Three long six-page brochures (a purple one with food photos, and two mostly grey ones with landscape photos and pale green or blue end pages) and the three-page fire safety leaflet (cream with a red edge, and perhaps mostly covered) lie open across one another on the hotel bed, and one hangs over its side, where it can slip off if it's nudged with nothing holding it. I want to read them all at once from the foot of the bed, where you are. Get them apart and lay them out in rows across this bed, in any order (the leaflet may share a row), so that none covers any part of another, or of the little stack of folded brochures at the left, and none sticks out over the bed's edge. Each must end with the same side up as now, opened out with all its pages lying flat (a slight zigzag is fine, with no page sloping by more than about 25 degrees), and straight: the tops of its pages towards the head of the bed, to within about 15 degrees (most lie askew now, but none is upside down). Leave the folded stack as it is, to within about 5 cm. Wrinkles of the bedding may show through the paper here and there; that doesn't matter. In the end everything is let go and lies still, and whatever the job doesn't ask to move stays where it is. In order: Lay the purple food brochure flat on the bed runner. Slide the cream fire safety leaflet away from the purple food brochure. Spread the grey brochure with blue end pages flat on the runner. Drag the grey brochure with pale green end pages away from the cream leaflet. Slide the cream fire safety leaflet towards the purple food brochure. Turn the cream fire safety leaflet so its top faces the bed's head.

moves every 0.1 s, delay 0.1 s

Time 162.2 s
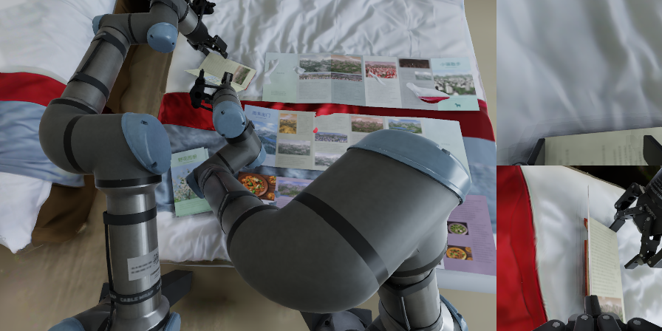C573 R471667373484563576533431564002 L464684417540591507584466457087

R502471510
R503472510
R504473511
R504476511
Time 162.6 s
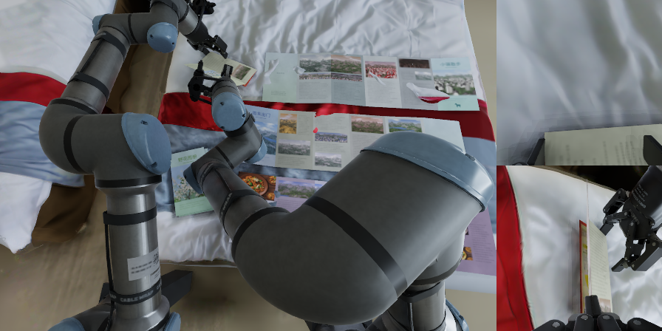C573 R472661375484563576533431564002 L464684417540591507584466457087

R504479510
R504483508
R503486507
R502490505
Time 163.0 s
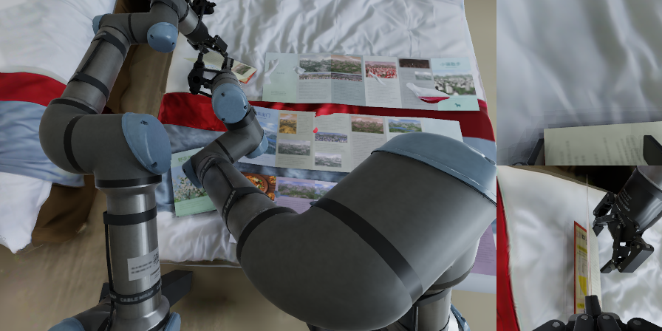C573 R473657377484563576533431564002 L464684417540591507584466457087

R501493503
R500494502
R500495501
R500496501
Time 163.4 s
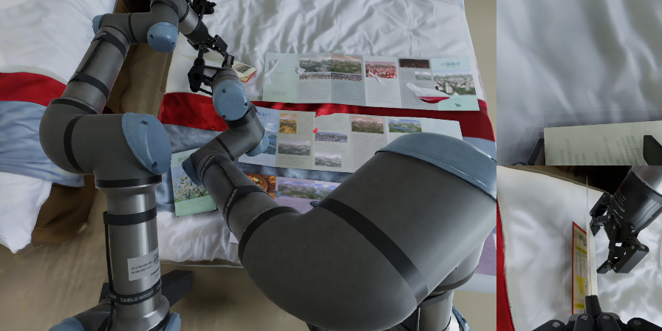C573 R473655378484563576533431564002 L465684417540591507584466457087

R499497501
hold
hold
hold
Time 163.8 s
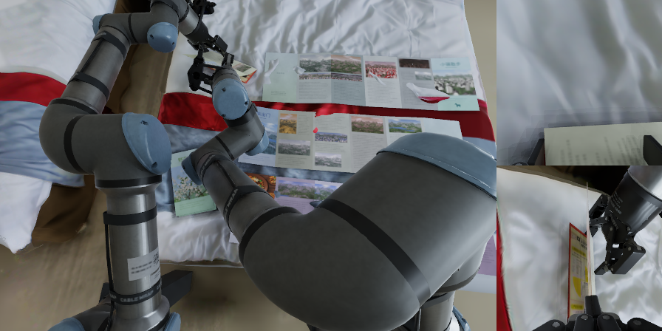C573 R473654379483562576533431564002 L465684417540591507584466457087

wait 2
L496500502
L492499504
L490494505
L488491506
L482480508500500500493
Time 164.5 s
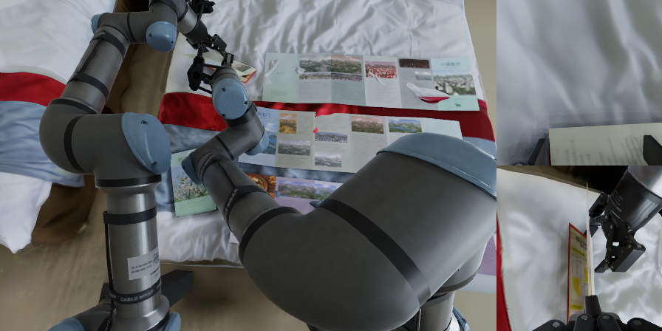C573 R473654379483562576533431564002 L463683418540591507584466457087

L476471510500499500493
L466463506501496500484
L457458502501494500484
L449455495502491501478
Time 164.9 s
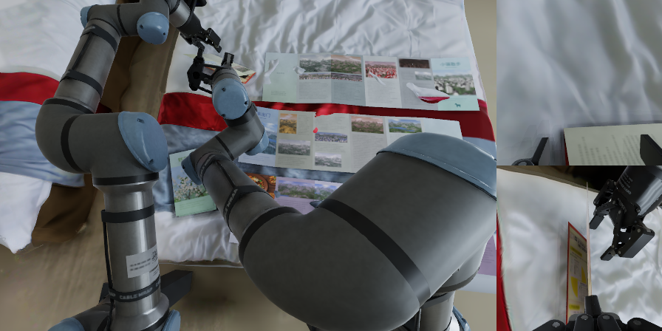C573 R473654379483562576533431564002 L458677420540591508584466458081

L443453489503489501482
R500498500499501501498 L439455485503488502477
R499495501498502502498 L437456482504487502480
R494488503495505504498 L436456481504486502477
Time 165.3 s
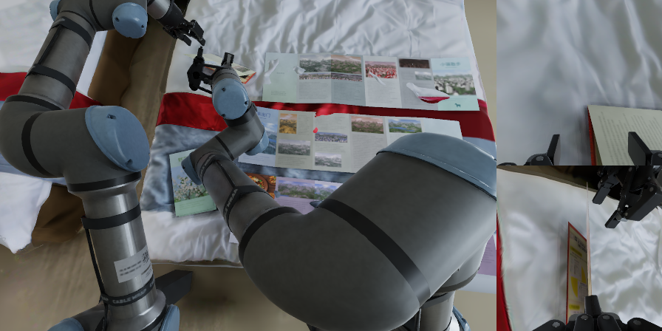C573 R473654379483562576533431564002 L445667418539591513588468465063

R489480507492508506498 L435457480504486503480
R483471511488513509498 L438459481504487503478
R478467515484517512498 L441461481504487502482
R478465520481521515498 L452468485503490502485
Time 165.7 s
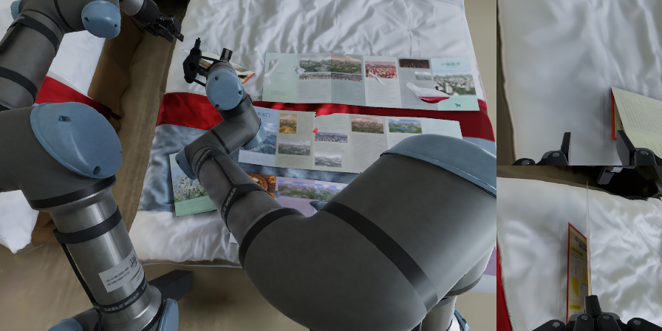C573 R471652380485567573540437566002 L430657414535592520592471474044

R478464523478524518498 L462474487502492501489
R483465525477525521498 L475483491501495501494
R488468526476526524498 L485489494501497501500
R494474525477527526498 L492494497
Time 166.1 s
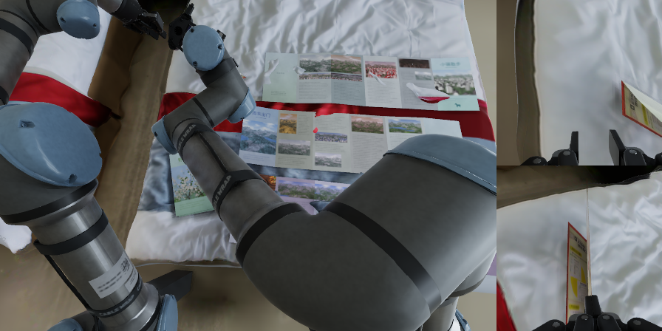C573 R465643385488577563561455566002 L420650411532592524594472480031

R498477524477527527498 L496496498
R503481522479527528498 L498497499
R507484520480527529498 L498498499
R511488516482527530498 L499498499
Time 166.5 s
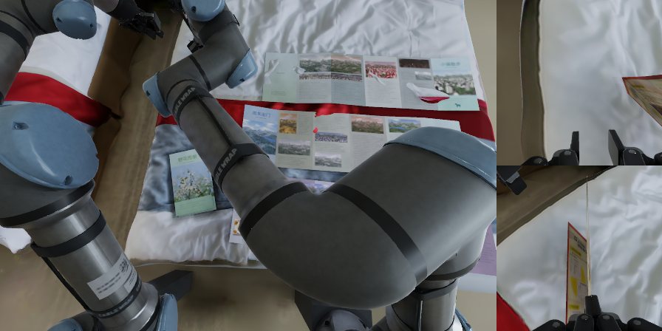C573 R464638391482584551581483556002 L418649411531592525594473481031

R514492512484527531498
R516496507486527532498 L506500500500499499500
R518500503488527533498 L511500500
R519504498490527534498 L527501499500497499491
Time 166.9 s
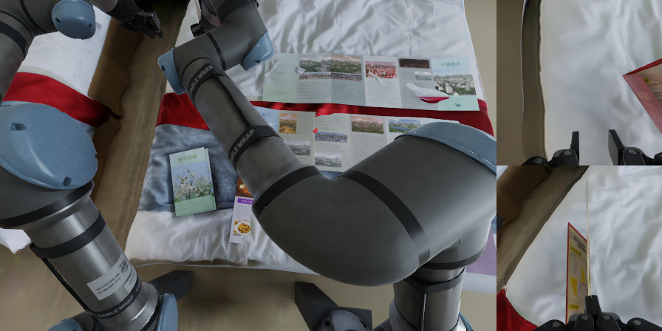C573 R467636394471585544592512536002 L418649410531592525594473481031

R520508493492527535498 L542502498501496498491
R520511487494526535498 L558503497501494498482
R521516483496525536498 L569503497501493497482
R522522480497522535498 L576504496502493497479
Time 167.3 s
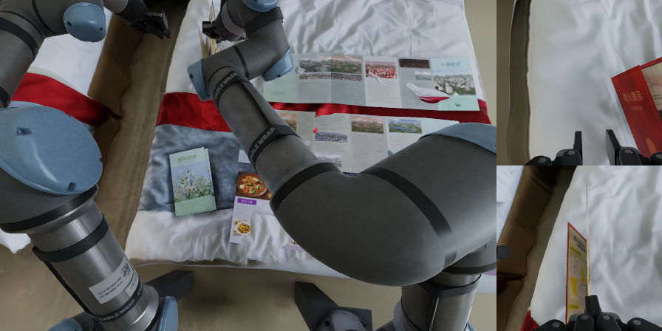C573 R471639393458578546590541513002 L427649410532591527595472484024

R523527479499519535498 L580504496502493497483
R524530481500515533498 L577507496502493497484
R524532483501511531499 L573509496501494498488
R523534487501507527499 L564513496501496498493
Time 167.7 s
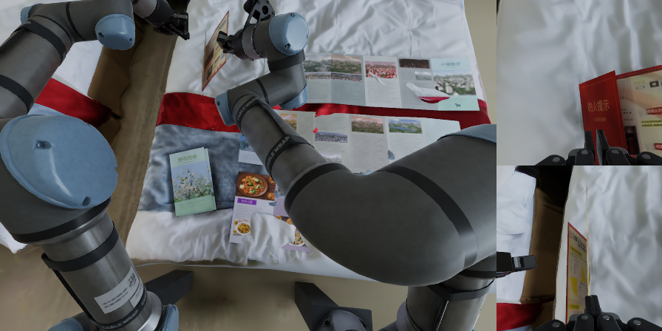C573 R476645389446564554576565498002 L445650409532590530595470489006

R521532491501504523499 L556517496500497499500
R517525494501502517499 L548521496
R513520496501501513498 L542522497
R509513498501500508499 L532519497
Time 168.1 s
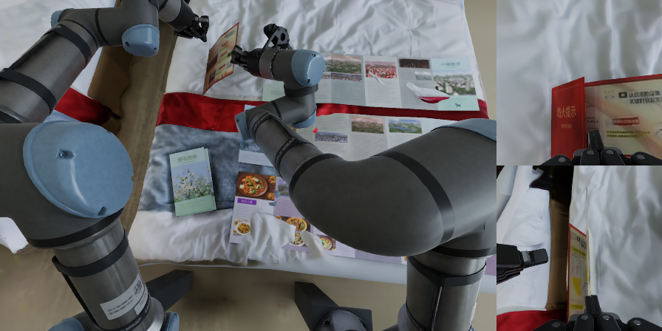C573 R481653386436552557561579495002 L459653408532589532595469492001

R506508499500500505499 L525517498
R504504500 L516512499
R502502500 L510509499
L506507499
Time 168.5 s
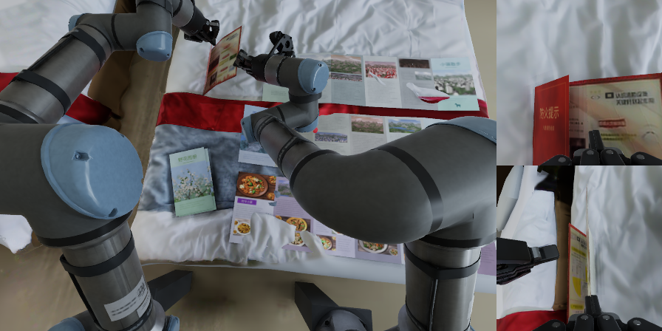C573 R483655386434549557557582496002 L465656408532589532595469493000

L504505500
L503505500
L502505500
L502504500
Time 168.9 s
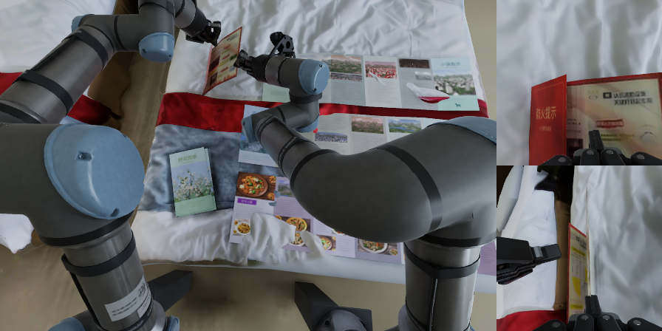C573 R483655386434548557556583495002 L466657408532589532595469493000

L501502500
hold
hold
hold
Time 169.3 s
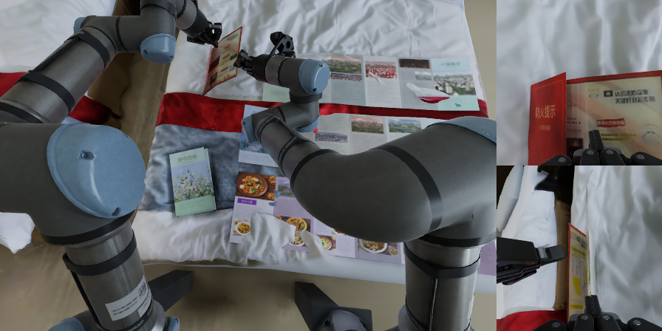C573 R483655386434548557556583495002 L467658408532590531595469493001

hold
R500499500 L498503500501500505500
R500498500500500499498 L497507501502500510500
L496513501502500514500
L495519501502500516500
R499497500 L494521500501500513500
R499497500 L493521500501500510500
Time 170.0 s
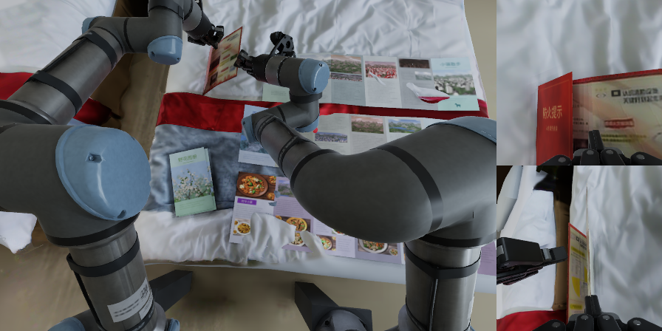C573 R483656386434549557557582495002 L466660408523592533597478492000

R499498500 L489517500500501507500
L486513501500501504500
L480509500
L474505501
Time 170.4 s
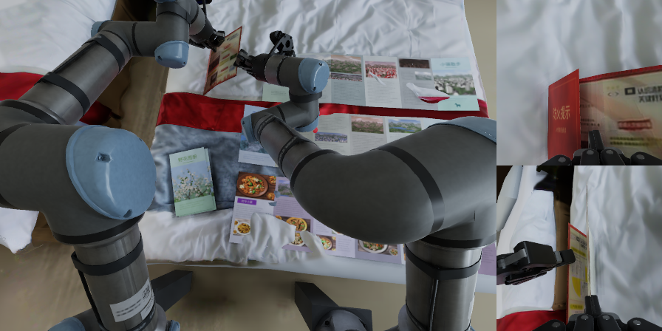C573 R483655386434549557557582495002 L464664408517593533599485492000

L467502502500500498500
L463499502500500496500
L459500502500500494500
L456502503500500493500
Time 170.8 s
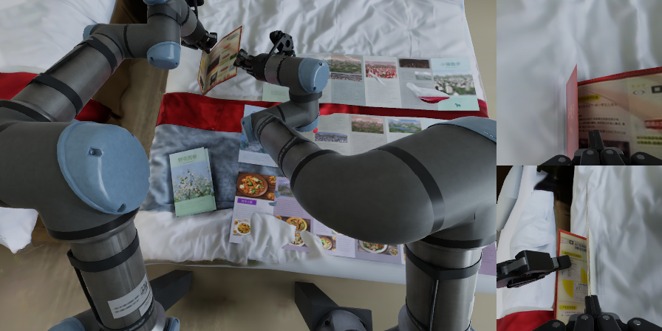C573 R483655386434549557557582495002 L456665409518593533598484491000

L456508503499500491500
L456513503499500490500
L460518502499500489500
L464523502499500488500
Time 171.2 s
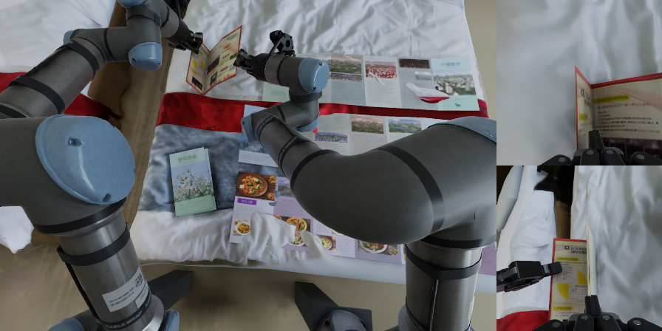C573 R483655386434549557557582495002 L446667410524591533597478491000

L470529501499500489500
L475531500499500490500
R502502500500500499499 L481530500499500493500
R503503500500500498499 L486529499499500495500
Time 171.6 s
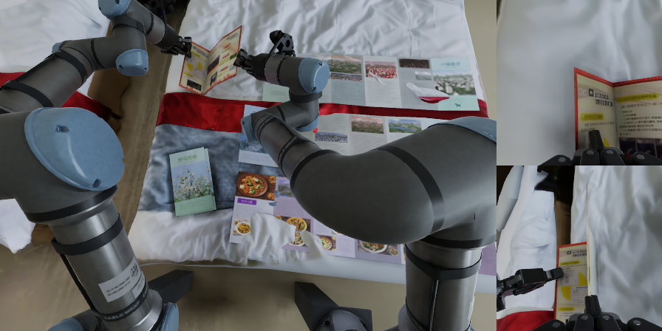C573 R483655386434549557557582495002 L438672410532589532595469492000

R506506499500500496499 L491526499499500497500
R509509499499500495499 L494523499
R511513499499500493499 L496518499
R513514499499500493499 L498514499
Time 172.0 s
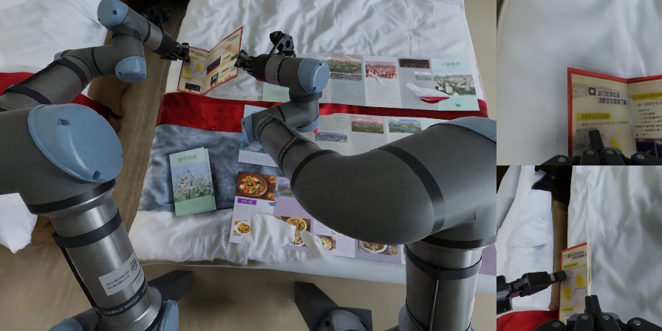C573 R484656386435550557559581495002 L436678411535588532594466492000

R513518499499500492499 L499510499
R513521498499500492499 L499506499
R512522498499500492499 L499504498
R511522499499500492499 L499503498
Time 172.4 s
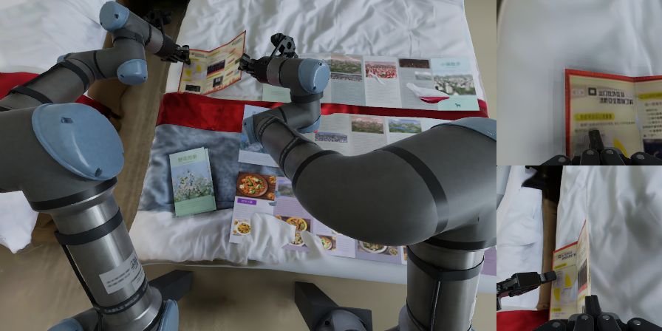C573 R487660386438555556564577495002 L435681411535588532594466492000

R509521499499500492499 L500502498
R507521499499500493499
R505520499499500494499
R503518498499500495498
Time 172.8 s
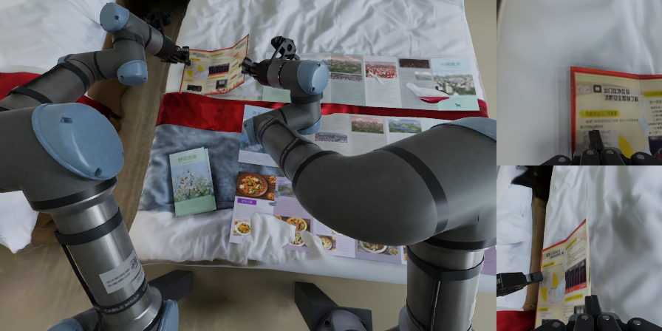C573 R489664386442559556568573495002 L435682410535588531593465492000

R502514499500500497499
R501511499
R501508499
R500505499
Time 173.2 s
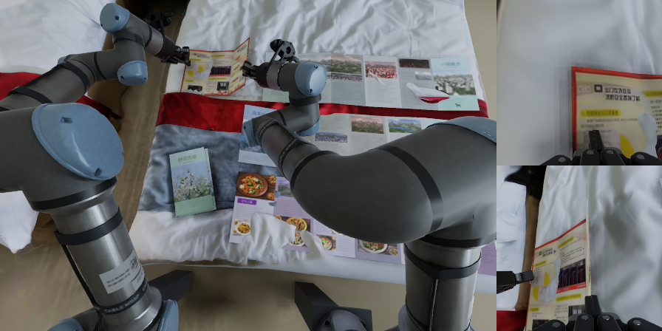C573 R490668386444560556570571494002 L435682410535588531593465492000

R500504499
R500503499
R500503499
R500502499
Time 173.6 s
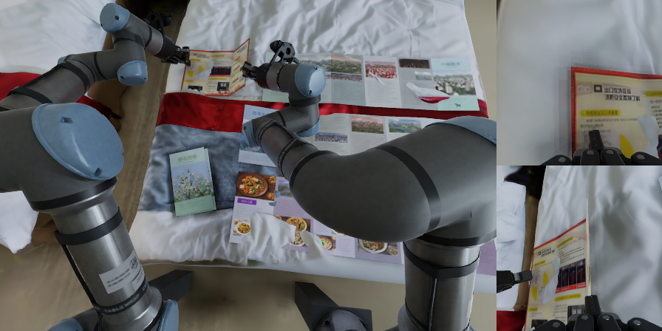C573 R490668386444560557570571495002 L435682410535588531593465492000

hold
hold
hold
hold
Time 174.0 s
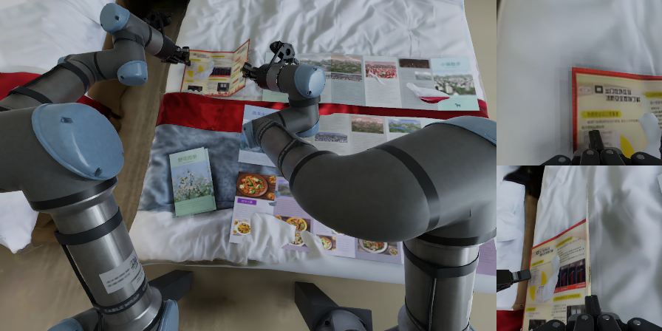C573 R490669386444561556571571495002 L435682410535588531593465492000

hold
R500499500500500500514
R500499500500500500507
R500499500500500500507
R500499500500500500507
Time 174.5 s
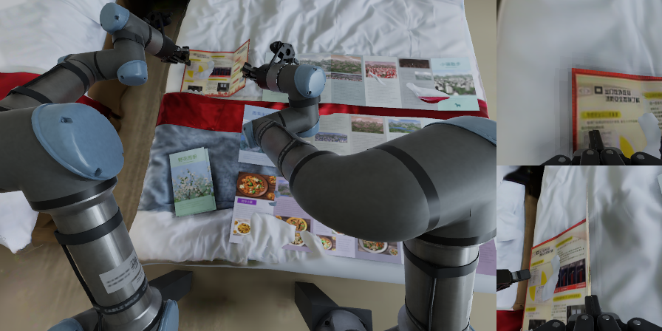C573 R490669386444561556571571495007 L435681410535588531593465492000

R500499500500500500495
hold
hold
hold
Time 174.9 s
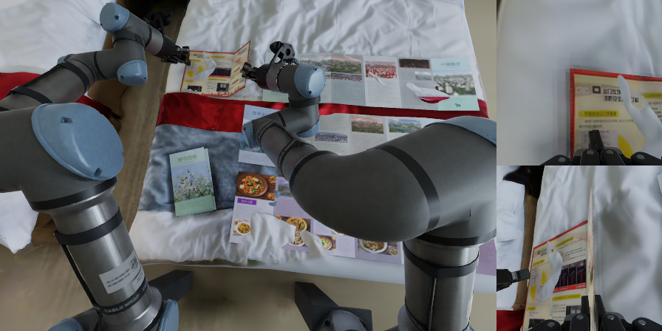C573 R490669386444561556571571494008 L435681410535588531593465492000

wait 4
R500500500500500500508
R500500500500500500508
R500501500500500500508
R500501500500500500508
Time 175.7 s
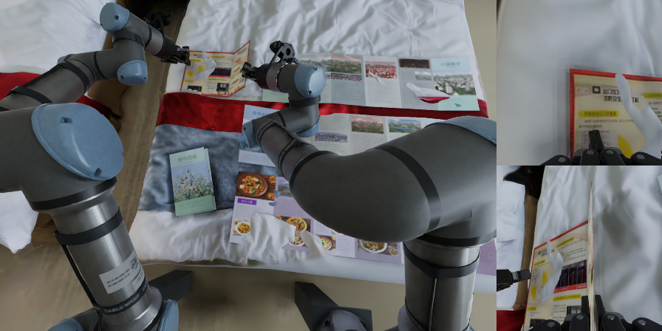C573 R490669386444561556571571495012 L435681410535588531593465492000

hold
hold
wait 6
R503505500498499495506
R506509500496498490506
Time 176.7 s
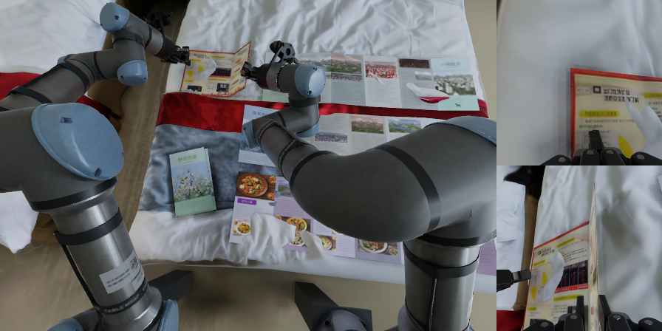C573 R490669386444561556571571495017 L435681410535588531593465492001

R510513499496499483511
R513512500497499478511
R515512500497499474510
R517513499497500471509
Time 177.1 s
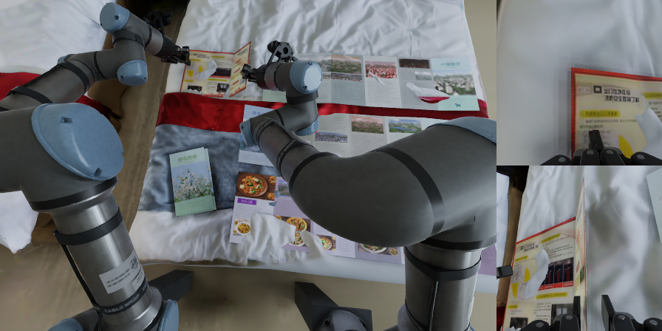C573 R492673385451569554579561493025 L435681410535588531593465492001

R516512499497500469506
R515511499498500468506
R513510499498500469500
R511510500498499469500
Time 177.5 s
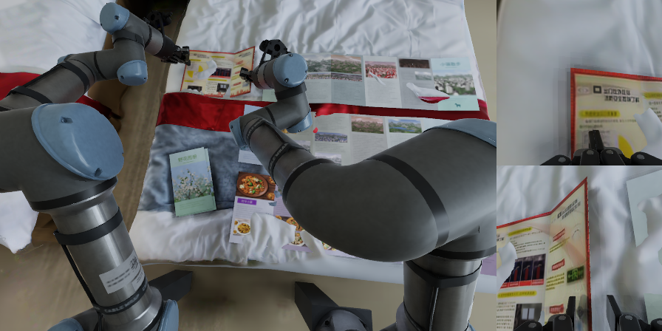C573 R496677385470580552592539492032 L435681410535588531593465492001

R508508500498499472500
R506507500498499475500
R504505500499500479500
R503504500499500482500
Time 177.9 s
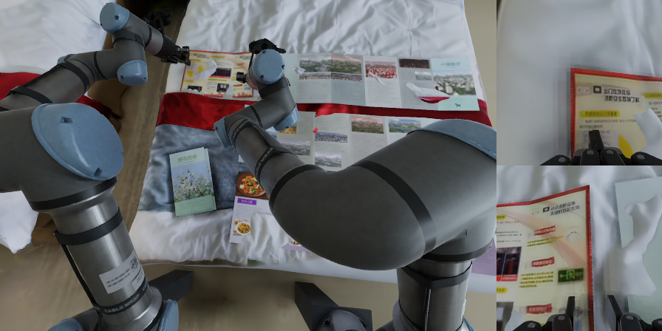C573 R498680385490586550598516492033 L435681410535588531593465492001

R502504500499500487500
R501503500499500490500
R500502500500500494500
R500500501500500496500
